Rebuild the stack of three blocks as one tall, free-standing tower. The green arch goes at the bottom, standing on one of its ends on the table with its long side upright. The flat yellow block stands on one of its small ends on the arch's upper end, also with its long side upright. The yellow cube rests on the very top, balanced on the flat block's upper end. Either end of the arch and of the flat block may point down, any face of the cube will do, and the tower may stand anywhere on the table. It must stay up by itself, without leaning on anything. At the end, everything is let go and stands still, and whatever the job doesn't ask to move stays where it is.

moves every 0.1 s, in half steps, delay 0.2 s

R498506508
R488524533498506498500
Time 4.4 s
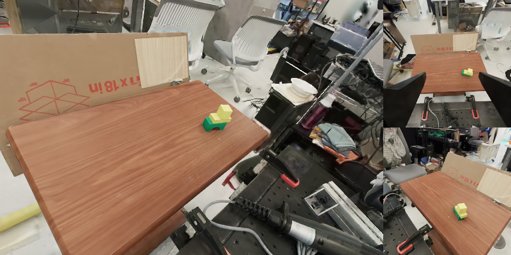C540 R547496310445561558574503567087

R477546565494514496500
R470574593492522496500
R471598613492526496500
R474622621492528494500
R484642619490530494500
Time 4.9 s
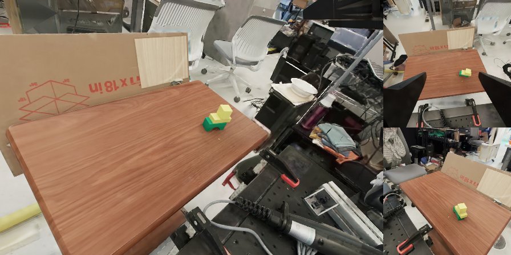C540 R542508324453564561581503559086

R497652612490530494500
R509656601492530494500
R520650581494528494500
R523630561494524494500
R522602541496518496500
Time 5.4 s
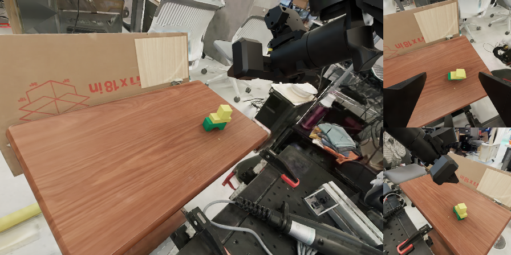C540 R542546352474572565593501537086

R513560523498510498500
R504522508
R500504502
hold
hold
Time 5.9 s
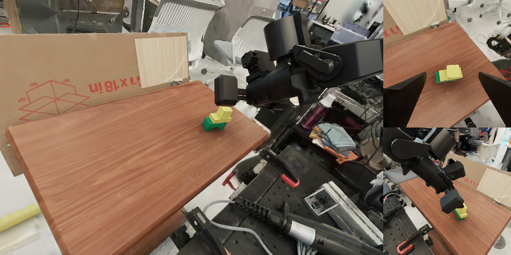C540 R545564359483574565596499526086

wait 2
R502512506500498500467
R500520510500496500467
R499526512500494500481
R499526514500494500500
R499524514500494500500
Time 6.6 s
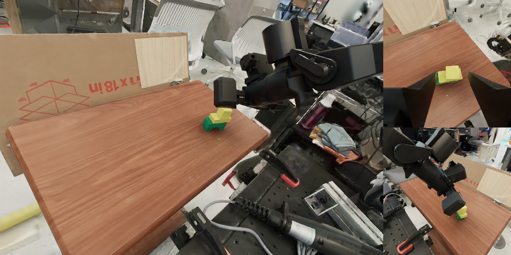C540 R546566360482574565596499527050

R497524514
R497526512
R496528510
R496528510
R497526512
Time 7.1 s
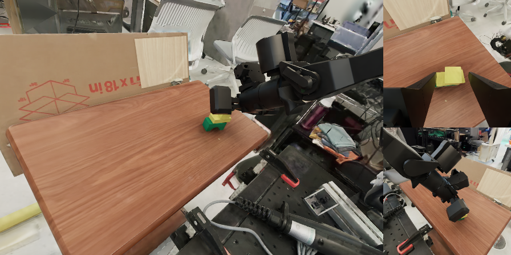C540 R545573363480574564595499531053

R498516508
R498506502500500502460
R500500500500500500460
R500500500500500500460
R500498500502500500476
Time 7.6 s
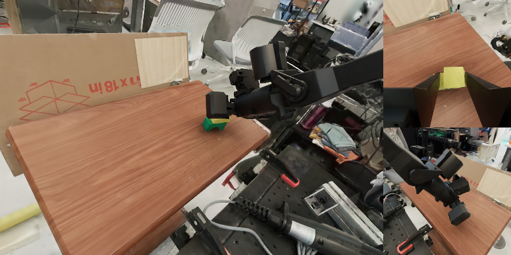C540 R545577365480574564595499530032

R498498500500500500476
R500500500500500500476
R500488500
R500476500
R474458491500508500490
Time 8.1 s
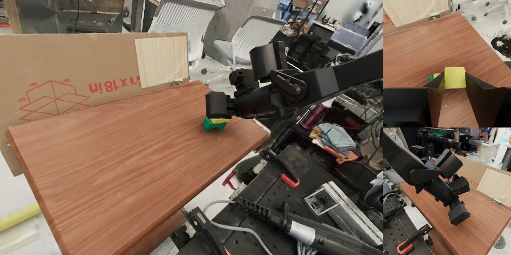C540 R545577364480574564595499531024

R449446482500518500490
R461464484500514500490
R486486495
hold
hold
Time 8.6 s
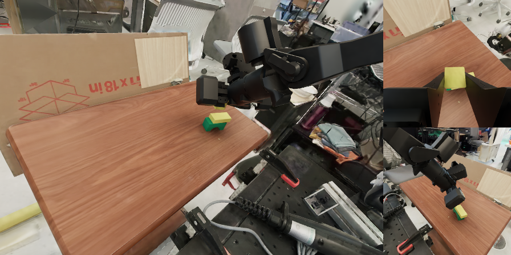C540 R538569362485574566597499523024

hold
hold
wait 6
R468520490500494500490
R403566467500480500490
R355604443500470500490
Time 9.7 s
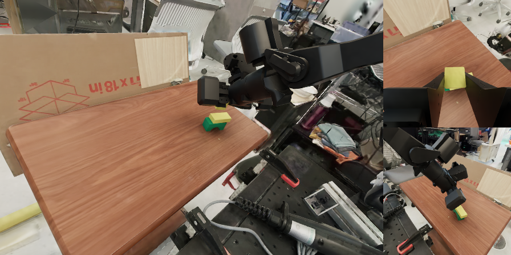C540 R538569362485574565597499524024

R377594442500474500490
R441544471500488500490
R490508498
R502494504
hold
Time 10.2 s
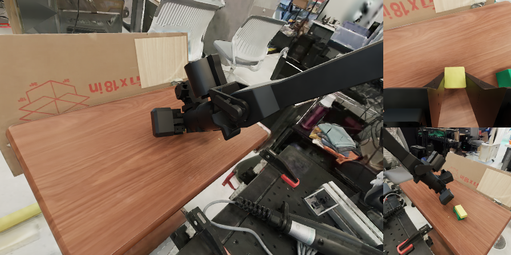C540 R515587352474574562592498540024

hold
hold
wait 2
R500508500
R500516500
R500516500
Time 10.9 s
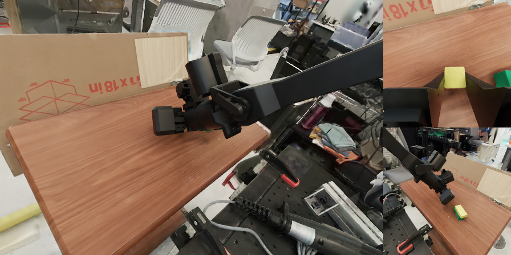C540 R515586352475574562592498540024

R500512500
R500506500500500500522
R500502500500500500522
R500500500500500500521
hold
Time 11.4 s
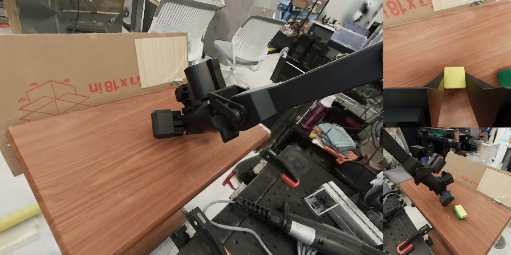C540 R515589352474574562592498540035

hold
hold
hold
R506474492500500500508
R509446480500500500508
R534436498498496500536
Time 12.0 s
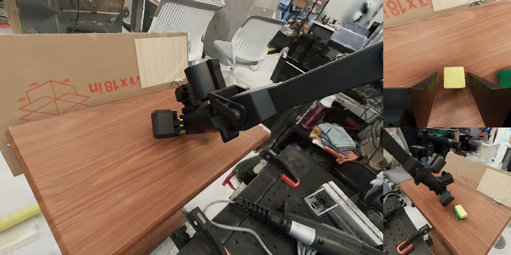C540 R516588352475574562592498540047

R555436519494492498530
R545466518496494498518
R514488505
R496504496
hold
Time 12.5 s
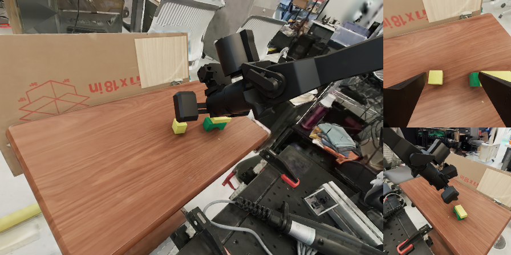C540 R524576353473576560590499543085

hold
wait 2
R525500513
R584500542
R633500558
R618502546
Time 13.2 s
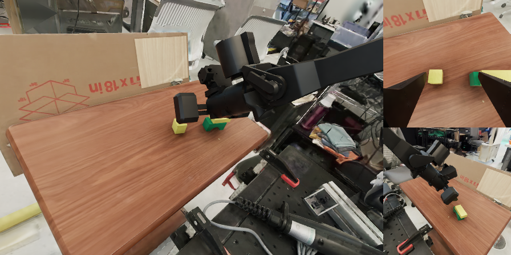C540 R527576355473576559591499542085

R555500519
R508500500
hold
hold
hold
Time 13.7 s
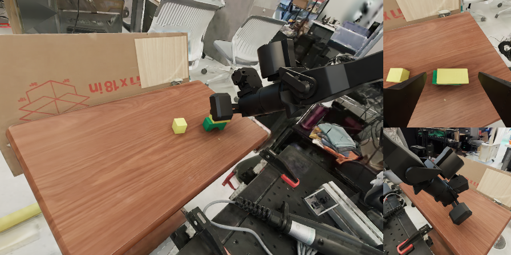C540 R544576362473576559590499543085

hold
R498510504
R498522508
R495528512
R496528510
R498518508
R498508504500500500460
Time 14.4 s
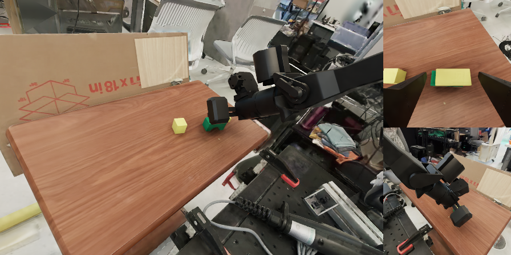C540 R544580363473576559591499542085

R500502502500500500460
R500500502500500500460
R500502500498500500460
R498502500500500500460
R500502500500500500460
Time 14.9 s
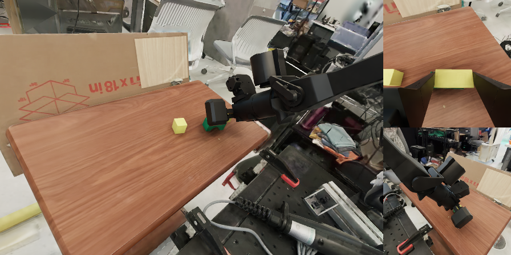C540 R544582364473576559591500542056

R502490500
R500476500
R491464480500512500490
R482456463500524500490
R476456451500530500490
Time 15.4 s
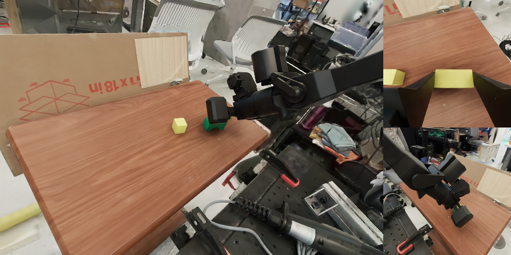C540 R544579363473576559591500542056

R478458451500530500490
R489472471502518500490
R498490490
R502500500
hold
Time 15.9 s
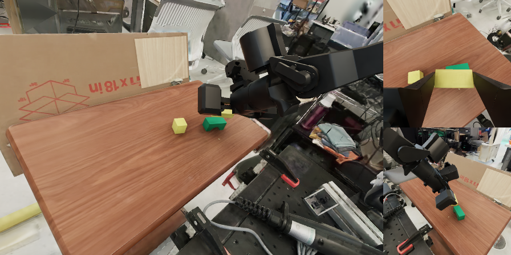C540 R539570355486575564597499523056

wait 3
R492522492500498500490
R481572471498492500490
R474608449500488500490
R482594451500490500490
R493544474
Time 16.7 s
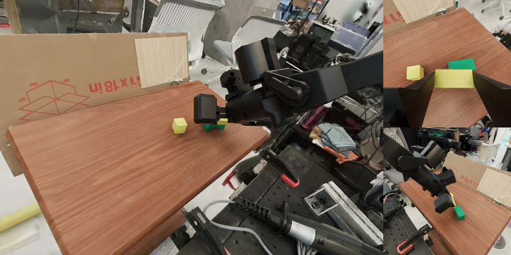C540 R537578351484575564597499526056

R498506496
hold
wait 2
R500508500
R500516500
R502516500
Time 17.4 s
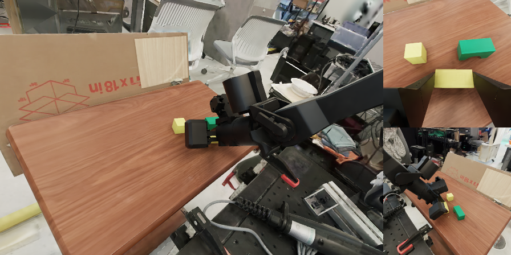C540 R535587346481575563595499530056

R502514498
R500508498498500498522
R500504498498500500522
R500502500500500500521
hold
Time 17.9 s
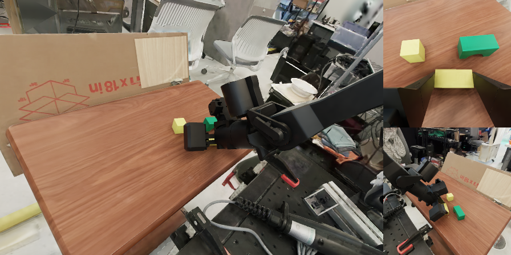C540 R536589346482576563596499529066

hold
hold
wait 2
R502484494500500500509
R505470488500500500509
R510466504492510508500
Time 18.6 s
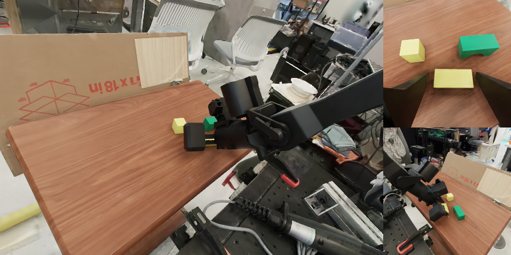C540 R536589346482576563596499529079

R515468523483518515500
R511482521487514511500
R504492506496504504500
hold
hold
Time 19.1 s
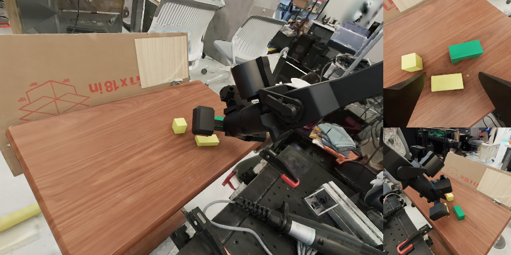C540 R538583348482579558598507521086

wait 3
R498500504498502502500
R498502510492508508500
R497504520483516515500
R499510528473526521500
R500510534467534526500
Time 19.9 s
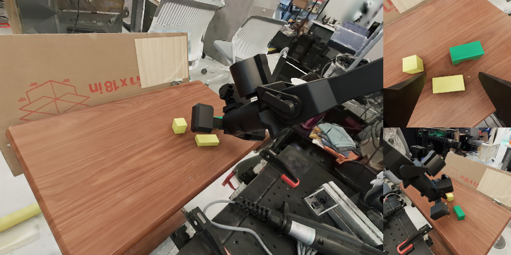C540 R538583349482580557598510517086

R504506536461542530500
R508504534454548534500
R512498533450554534500
R519492531448556532500
R523488525449558530500
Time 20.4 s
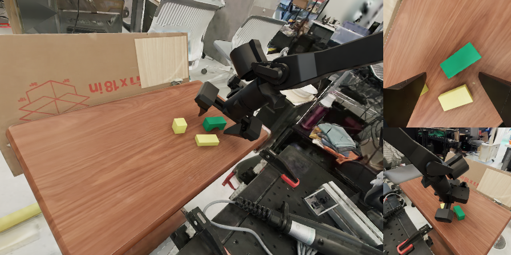C540 R539585358478591535591532475086

R525484519451558530500
R523480513453554526500
R521478511457548522500
R518480507463540516500
R514486505473532511500
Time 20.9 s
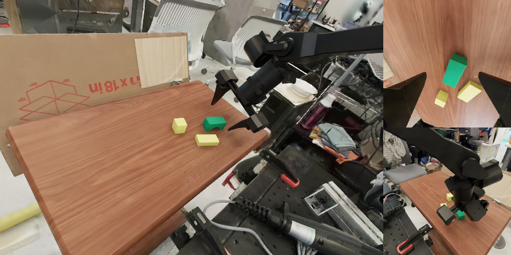C540 R545581364467594509557527423086

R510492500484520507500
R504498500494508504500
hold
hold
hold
